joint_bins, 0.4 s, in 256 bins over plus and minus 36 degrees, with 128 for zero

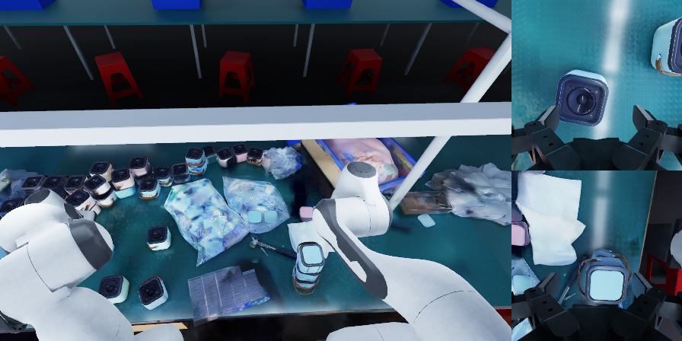R joints 3 -39 2 -152 0 112 44, 334 -277 316, -1 -1 -100, -100 -8 2, 85. L joints 21 12 18 -129 -6 141 81, 416 643 140, 0 0 -100, -99 -14 0, 85. Camera -61 11 1114, 65 -4 -76, -5 -100 1

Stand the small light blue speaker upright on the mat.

167 192 147 184 116 137 90 255 128 128 128 128 128 128 128 255
